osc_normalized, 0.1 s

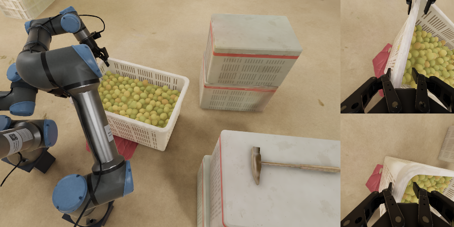R 560 225 275, 0 -46 -89, 49 -77 40, 56. L 342 170 276, 51 -12 -85, 49 -77 41, 56. Camera 42 -585 1073, 48 32 -82, 56 -83 0

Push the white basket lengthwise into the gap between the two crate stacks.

[0.000, -0.004, 0.006, -0.006, 0.010, 0.000, -0.29, 0.000, 0.000, 0.017, 0.000, 0.000, 0.000, -0.28]
